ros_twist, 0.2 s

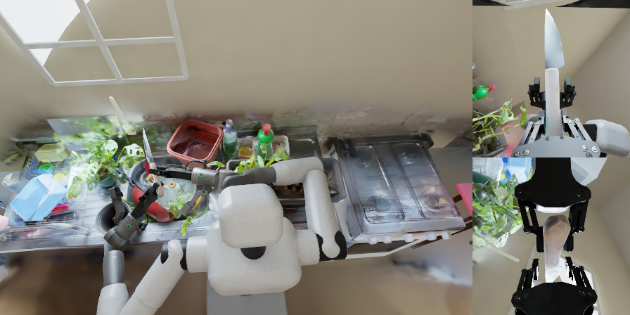R 294 312 401, 25 97 -3, -55 17 82, 46. L 247 308 374, 59 -64 49, -48 22 85, 27. Camera -160 48 1242, 50 -2 -87, -6 -100 -1

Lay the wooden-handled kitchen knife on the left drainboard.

right_twist: {linear: {x: -0.002, y: -0.013, z: 0.000}, angular: {x: 0.00, y: 0.00, z: 0.00}}
right_gripper: {position: 0.046}
left_twist: {linear: {x: -0.032, y: 0.034, z: -0.024}, angular: {x: 0.13, y: 0.08, z: 0.11}}
left_gripper: {position: 0.000}
